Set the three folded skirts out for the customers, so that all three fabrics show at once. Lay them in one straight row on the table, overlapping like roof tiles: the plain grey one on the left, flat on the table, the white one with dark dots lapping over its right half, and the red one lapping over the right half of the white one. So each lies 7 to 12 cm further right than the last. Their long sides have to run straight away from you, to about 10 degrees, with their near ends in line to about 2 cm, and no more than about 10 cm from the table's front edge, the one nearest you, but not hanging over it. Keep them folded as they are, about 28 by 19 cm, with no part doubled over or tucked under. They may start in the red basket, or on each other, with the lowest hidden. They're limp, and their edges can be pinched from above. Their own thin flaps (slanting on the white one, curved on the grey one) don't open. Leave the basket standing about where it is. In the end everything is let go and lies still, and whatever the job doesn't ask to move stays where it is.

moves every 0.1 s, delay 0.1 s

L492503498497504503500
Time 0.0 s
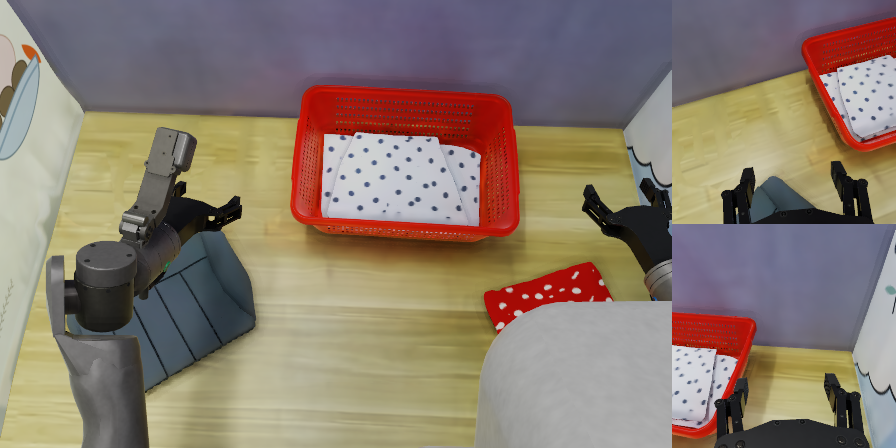C563 R598690360486526595599502514072e609681217 L461696361524561576596499471072e450680237

L483507495494509507500
L476509494492511509483
L474511493492512510483
L473511493491513509476
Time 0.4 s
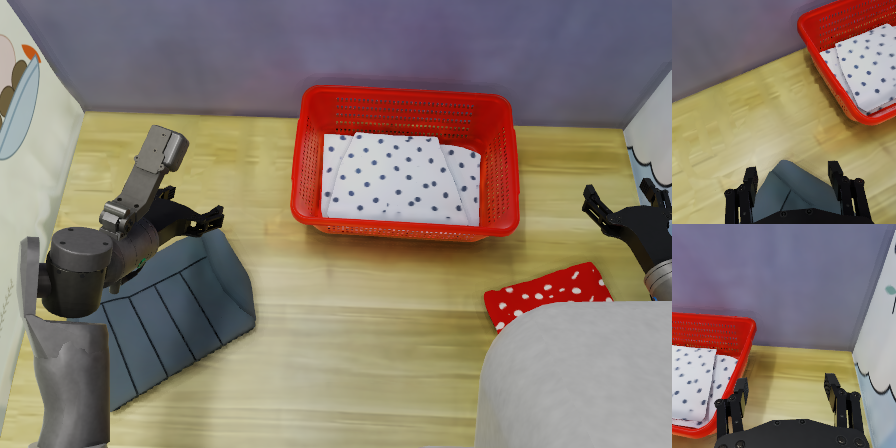C563 R598690360486526595599502514072e609681217 L456698360527568569592503461067e441674238

L472512492490513509485
L471511492490512508490
L471511492489512507500
L471511492488512506500
